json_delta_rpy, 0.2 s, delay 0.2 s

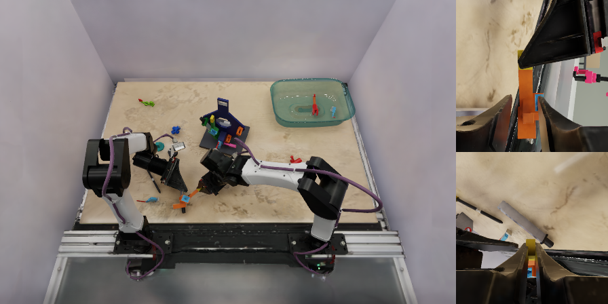R 185 107 73, 21 43 -88, -66 -60 -45, 10. L 181 166 83, -25 -90 -36, -40 -24 88, 32. Camera -155 12 954, 48 0 -87, 0 -100 0

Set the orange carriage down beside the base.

{"right": {"grip": 0.00}, "left": {"position": {"x": -0.1, "y": -0.1, "z": 0.6}}}
